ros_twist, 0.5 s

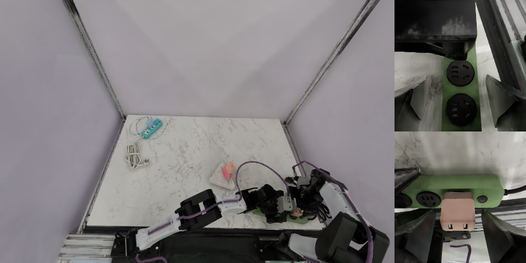R 147 -404 64, 1 0 -100, -17 -99 0, 64. L 152 -345 31, -17 -92 -36, -98 18 -1, 77. Camera -41 72 876, 62 -1 -79, 2 -100 3

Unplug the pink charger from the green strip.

right_twist: {linear: {x: 0.000, y: 0.000, z: -0.003}, angular: {x: 0.01, y: 0.02, z: 0.00}}
right_gripper: {position: 0.065}
left_twist: {linear: {x: 0.000, y: 0.001, z: 0.000}, angular: {x: 0.00, y: 0.00, z: 0.00}}
left_gripper: {position: 0.078}
